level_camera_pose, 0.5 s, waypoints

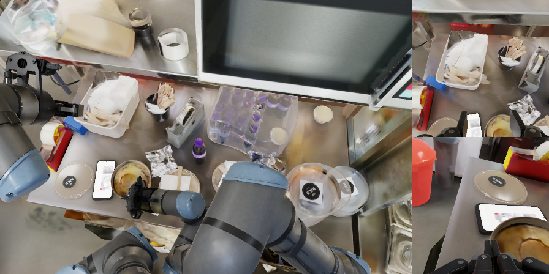R -281 975 259, -79 57 22, 11 -22 97, 4. L -336 589 375, 5 86 51, 99 0 -11, 51. Camera 1040, 0 89 45, 100 0 0
R430744315421557522511478597004 L416647344505586551599500489051

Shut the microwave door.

R441719314421556525514477596000 L441639337519573566597497476051
